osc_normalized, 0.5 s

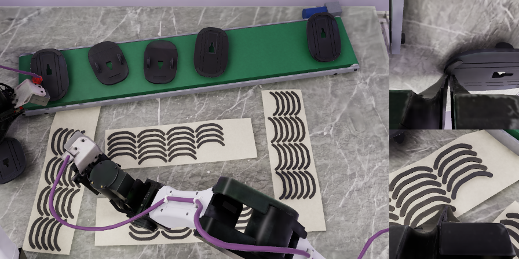R 269 235 20, 55 76 -34, 82 -57 5, 0. L 325 435 20, -28 -18 -94, -80 -51 33, 4. Camera 2 -5 863, 39 -1 -92, 3 -100 2

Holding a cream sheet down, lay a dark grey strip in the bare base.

[0.000, 0.000, 0.000, 0.000, 0.000, 0.000, 1.00, -0.003, 0.002, -0.001, -0.005, 0.005, -0.004, 0.55]
